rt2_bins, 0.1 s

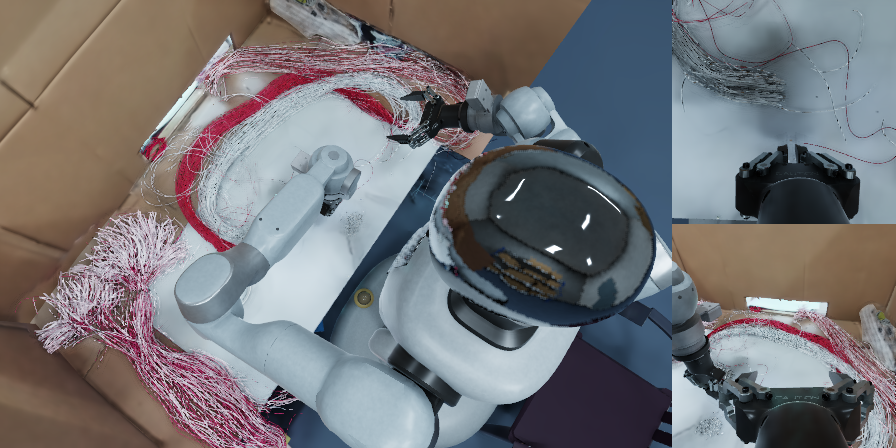R 303 -317 232, 80 24 -56, 27 -96 -2, 101. L 328 -104 28, 0 0 -100, 3 -100 0, 12. Camera 108 173 1230, 15 -20 -97, -82 -57 -1

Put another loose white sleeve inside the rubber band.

0 128 128 128 128 128 128 0 128 128 127 128 128 128 224
